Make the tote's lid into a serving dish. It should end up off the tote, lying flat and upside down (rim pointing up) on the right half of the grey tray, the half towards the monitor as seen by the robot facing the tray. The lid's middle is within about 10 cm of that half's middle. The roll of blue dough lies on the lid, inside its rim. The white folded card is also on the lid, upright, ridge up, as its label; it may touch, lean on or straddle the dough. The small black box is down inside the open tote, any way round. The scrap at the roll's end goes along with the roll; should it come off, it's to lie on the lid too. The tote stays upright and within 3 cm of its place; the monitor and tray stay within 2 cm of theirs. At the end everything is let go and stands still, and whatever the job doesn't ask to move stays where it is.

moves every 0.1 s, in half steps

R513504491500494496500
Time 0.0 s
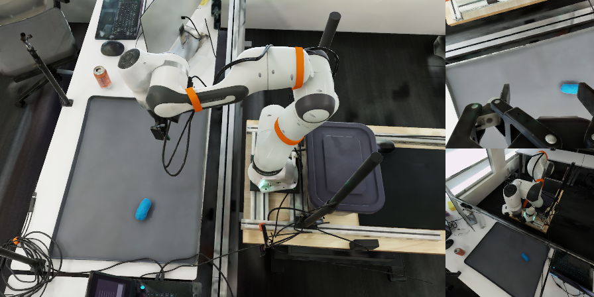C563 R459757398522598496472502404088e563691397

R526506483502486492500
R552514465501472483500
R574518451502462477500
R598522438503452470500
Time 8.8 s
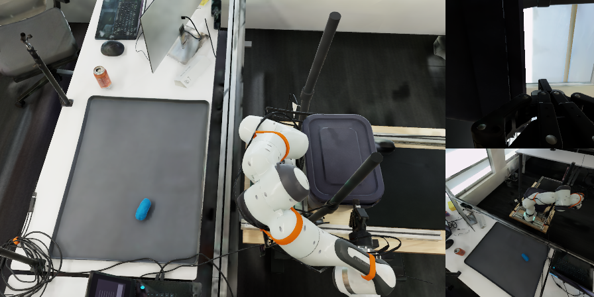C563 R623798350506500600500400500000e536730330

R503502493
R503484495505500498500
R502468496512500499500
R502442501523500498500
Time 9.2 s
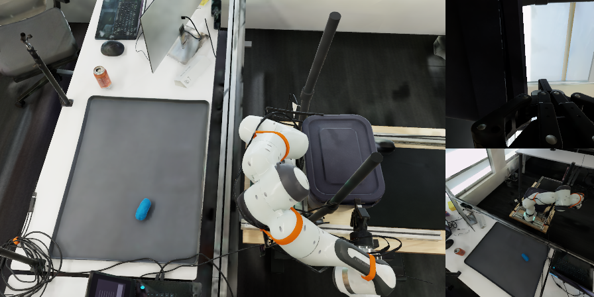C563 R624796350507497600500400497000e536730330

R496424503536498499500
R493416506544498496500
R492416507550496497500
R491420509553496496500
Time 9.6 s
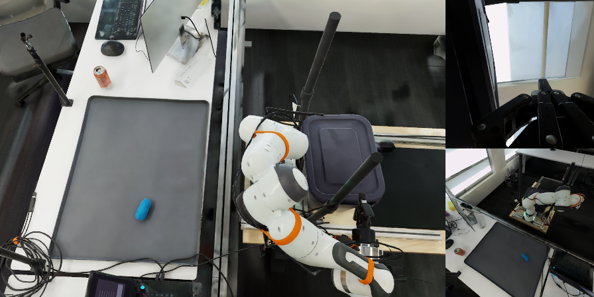C563 R625784352508479597499402479000e535731330

R491424509555496495500
R492428507556496493500
R490430506556496493500
R489442504549496494500
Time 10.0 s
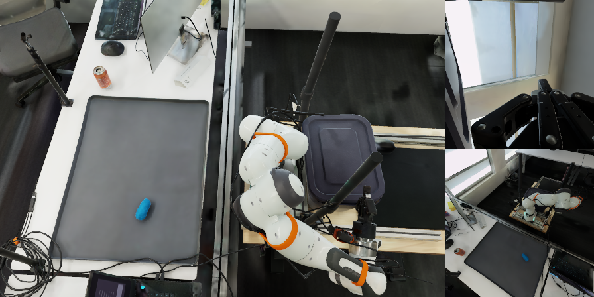C563 R625775354508459591497409459000e533735328

R488452501542496496500
R486468496529494496500
R486480491520494496500
R487488490512494497500
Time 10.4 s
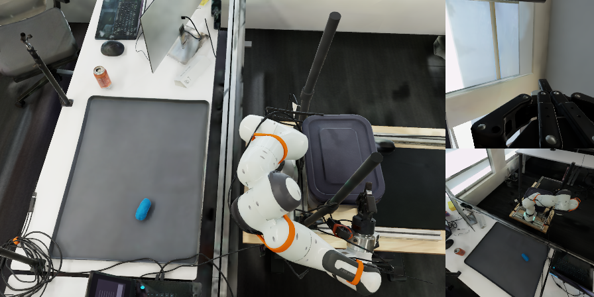C563 R625770355508446584496416446000e532738327

R487490490508496497500
R487492490508496497500
R489492490508496497500
R491494491506496496500
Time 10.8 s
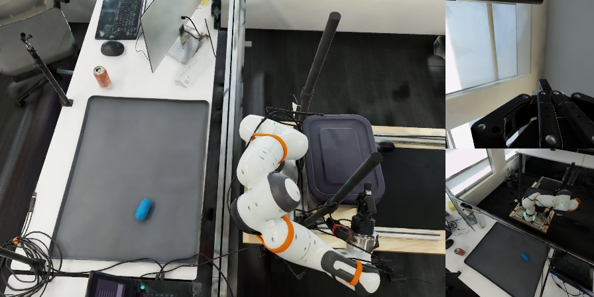C563 R624769355507444582496417444000e531738327

R494496493505496498500
R498498495
R501500494
R502500496
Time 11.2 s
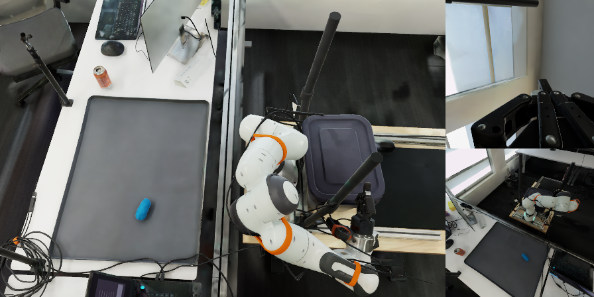C563 R624769354505441581497419442000e531740326

hold
hold
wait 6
R498510490491500500500
R497516479484500501500
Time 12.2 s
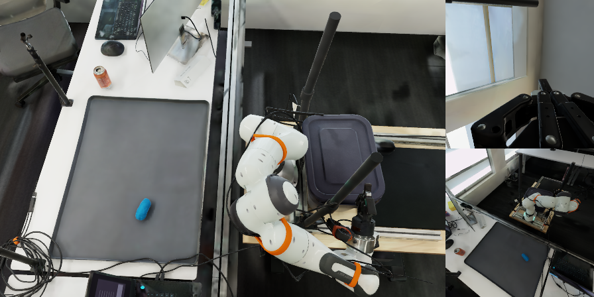C563 R624769353505442582496418443000e531741326

R494530453471500502514
R492540432459500503509
R490552409447500504515
R490560391438498504506
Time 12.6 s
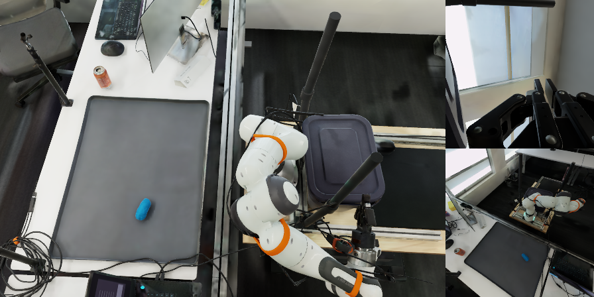C563 R622775344507459591497409459015e531741326

R489566382433498506515
R492568377431498505509
R493570375430498507515
R493572375431498505508
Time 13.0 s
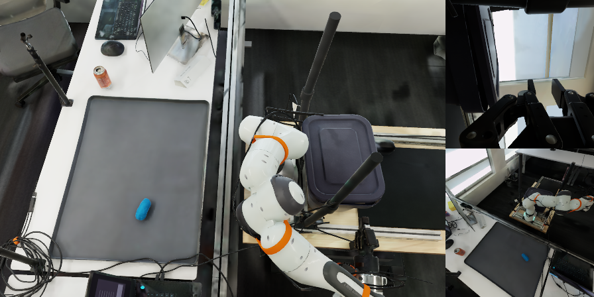C563 R620784326507492599500400492032e536741325

R493566384437498503512
R493562393444498502506
R494550415456498499507
R491542434467498500500
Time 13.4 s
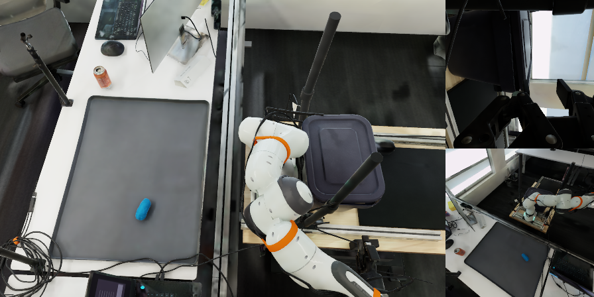C563 R620791312507519598503402518042e541741324

R494530457479498499500
R494524475487498498500
R493518486493498497500
R494516490
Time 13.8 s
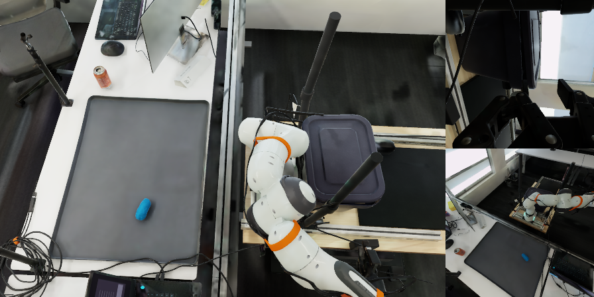C563 R620793309507524597503403524043e543741324

R493516492
R493516492
R494512495
R496508498
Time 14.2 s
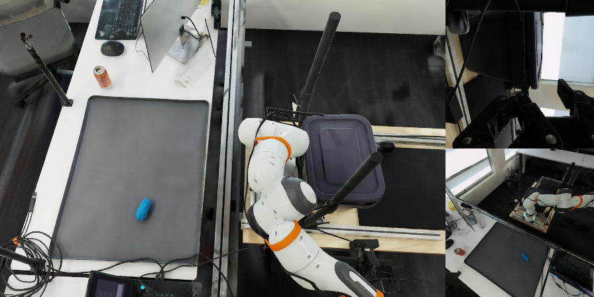C563 R619795308507525597501403525043e543741324

hold
hold
hold
hold
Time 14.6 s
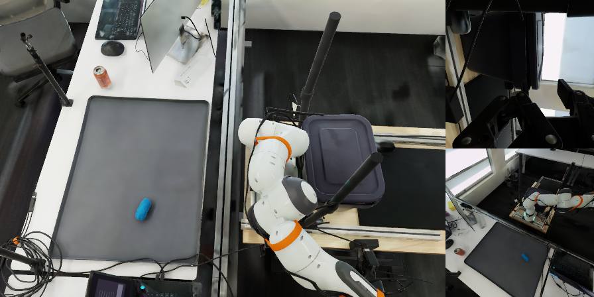C563 R619795308507526596501403526043e544741324

hold
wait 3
R502500519497500501500
R505500536493498501500
R510502569486498502500
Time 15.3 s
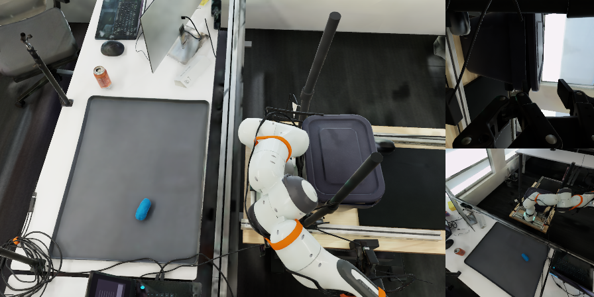C563 R619795309505526596501403526043e544740324

R514502597479498501500
R513500630472498502505
R509500653468496502505
R504508655468498502505
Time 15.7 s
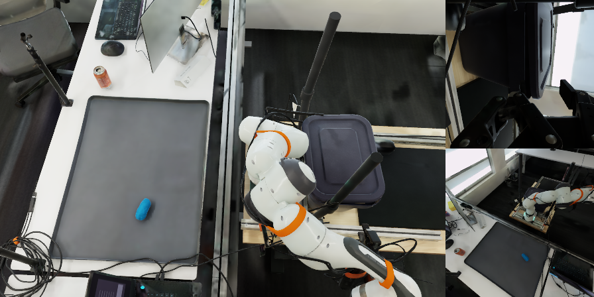C563 R623794325502537593499407537049e540725333

R500514650471500504500
R498524625480504504500
R496530602488506503500
R500528575493508501500
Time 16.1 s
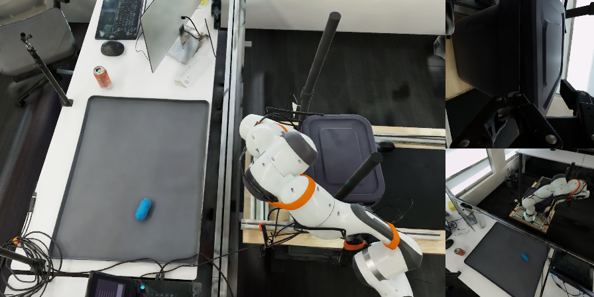C563 R622798342498546589500411546050e539712345

R504520557498508499500
R509508537499508497500
R513498524500508496500
R516492514500508496500
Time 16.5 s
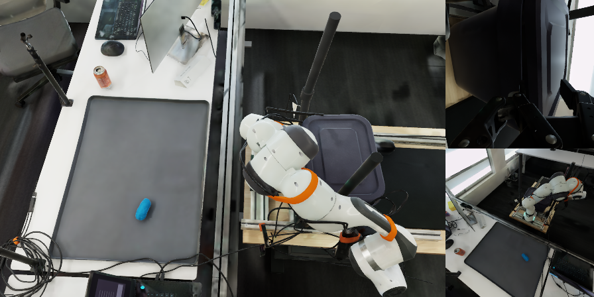C563 R621801347497547588501412547050e539709347

R517488510500508496500
R518488509500508496500
R520488509500508496500
R514490507499506497500
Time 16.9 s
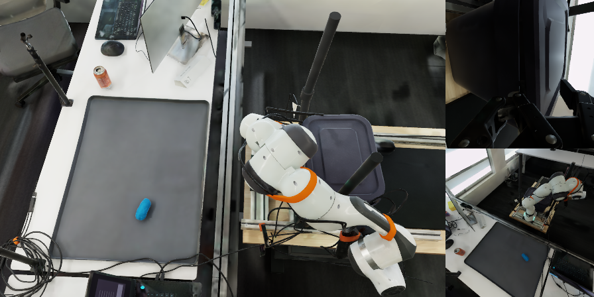C563 R622800348500546589500411546050e539709348

R508494506
R504498502
hold
hold
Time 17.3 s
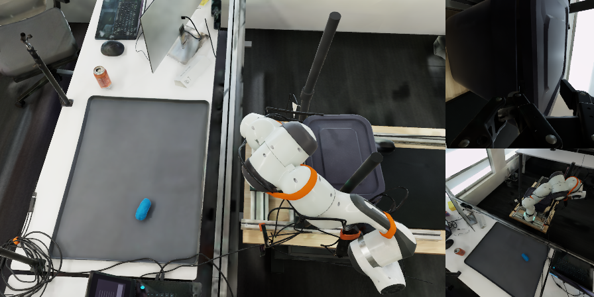C563 R623800348501547588501412547050e539708349

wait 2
R501504507
R500508513
R501512521
R501512525
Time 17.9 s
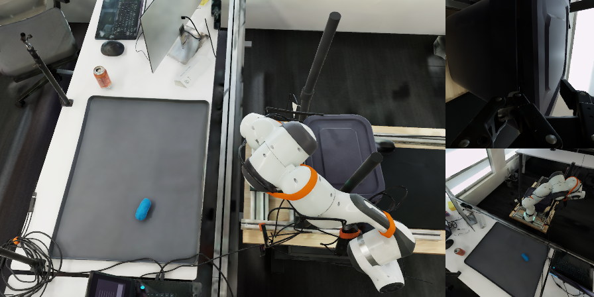C563 R623801350502547588501411547050e539708349

R500512524504500500500
R500510524506500501500
R498510523509500500500
R498514528512498499500
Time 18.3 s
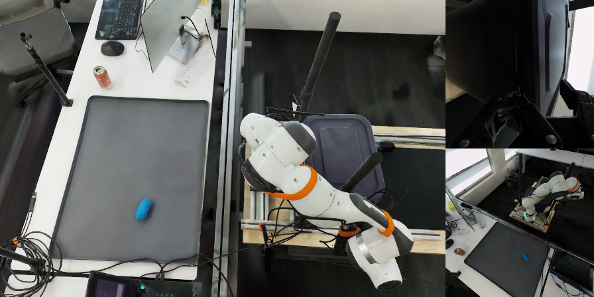C563 R623802352502545589501411545050e538708349

R498516532513498500500
R499516535516498499500
R502514529514498498500
R502512523510496498500
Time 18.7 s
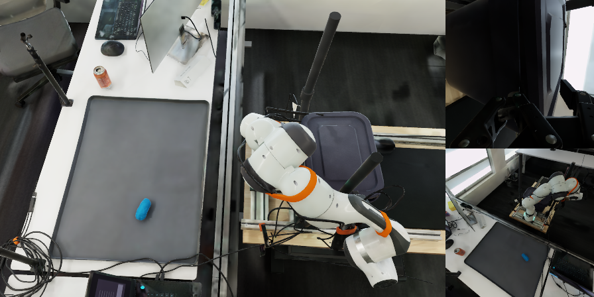C563 R623803354503542591502409542050e538708349

R505510518508496497500
R506508516508496497500
R505502513514496498500
R505496513523496498500
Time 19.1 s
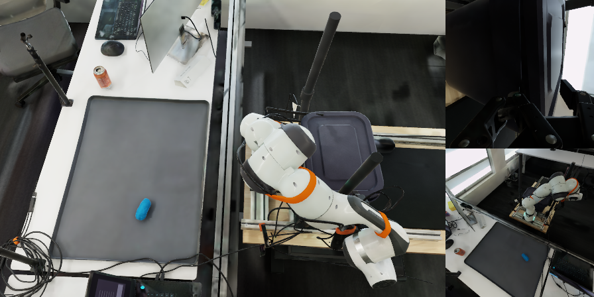C563 R623803355503541591502409541050e538709348

R505486509537496497500
R504476506550496497500
R505470504559496497500
R505466503563496497500
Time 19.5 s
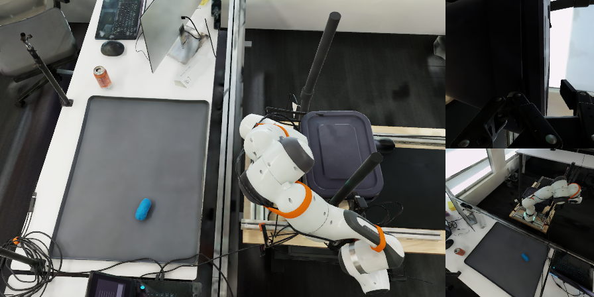C563 R622802355505525597501403525050e537716341

R507468503558496499500
R508470502551494500500
R509474504538492500500
R508476506526492501500
